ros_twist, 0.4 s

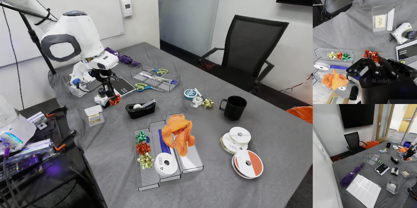R 412 -134 160, 11 -4 -99, 35 94 0, 25. Camera 262 -714 603, 41 62 -67, 81 -59 -5

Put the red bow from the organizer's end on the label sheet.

twist: {linear: {x: 0.016, y: 0.115, z: 0.001}, angular: {x: -0.01, y: -0.01, z: 0.03}}
gripper: {position: 0.000}
